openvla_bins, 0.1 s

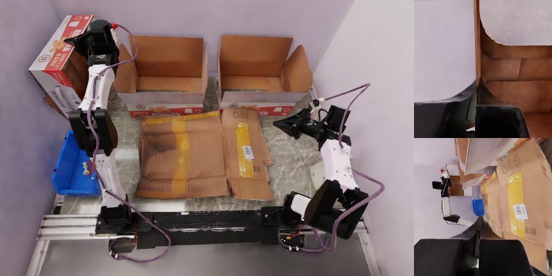R 257 -58 876, -70 -41 58, 30 56 77, 0. L -487 -348 857, -80 -46 37, 5 58 81, 3. Camera 943, 4 -50 -86

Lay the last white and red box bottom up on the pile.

128 128 128 128 128 128 0 128 127 120 128 127 129 0
